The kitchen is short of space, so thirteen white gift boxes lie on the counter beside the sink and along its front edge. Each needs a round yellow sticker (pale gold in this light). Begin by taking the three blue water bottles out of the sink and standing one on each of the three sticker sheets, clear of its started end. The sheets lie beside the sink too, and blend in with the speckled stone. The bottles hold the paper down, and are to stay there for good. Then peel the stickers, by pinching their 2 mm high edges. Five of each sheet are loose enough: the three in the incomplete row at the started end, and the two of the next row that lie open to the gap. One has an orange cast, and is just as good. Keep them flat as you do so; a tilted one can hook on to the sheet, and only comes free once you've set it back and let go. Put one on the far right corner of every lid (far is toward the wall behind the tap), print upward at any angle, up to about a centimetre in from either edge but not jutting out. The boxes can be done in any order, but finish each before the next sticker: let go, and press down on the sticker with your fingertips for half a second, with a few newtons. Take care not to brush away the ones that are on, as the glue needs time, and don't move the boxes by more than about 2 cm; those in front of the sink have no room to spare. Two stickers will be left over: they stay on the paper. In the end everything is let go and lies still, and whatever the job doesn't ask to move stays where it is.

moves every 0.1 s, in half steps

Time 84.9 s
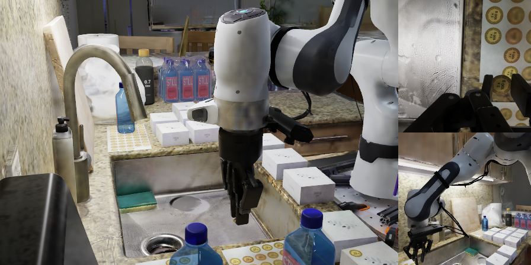C518 R520596420502600500528500404018e593471492

R676480560500504504490
R672482562500506504490
R668484562500506504490
R645496554498504504490
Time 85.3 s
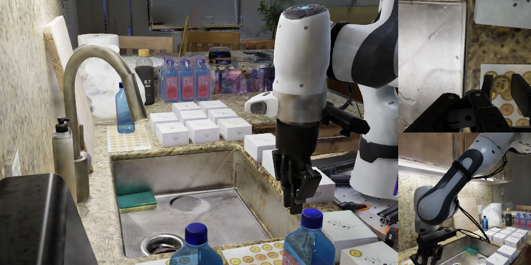C518 R545595427502600501528500404018e608465501

R624506546498504504490
R581518531498504504490
R548526520
R521520506
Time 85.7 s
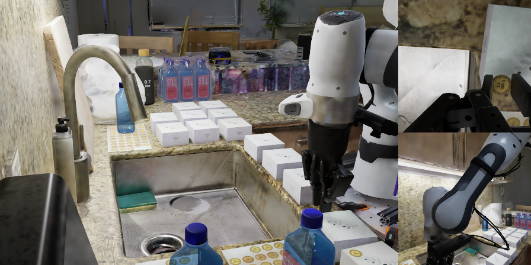C518 R558599433501600501528500404018e617463506

R508510497
R503502492
R501498490
R501502490
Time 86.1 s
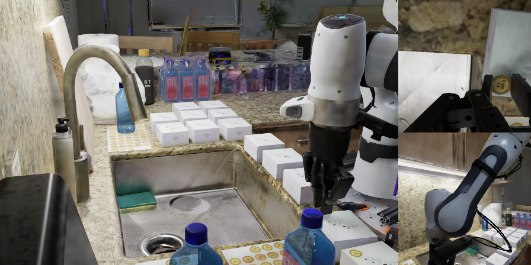C518 R558600433500600500527500404018e617463506

R501508490
R501510490
R503512492
R503512492
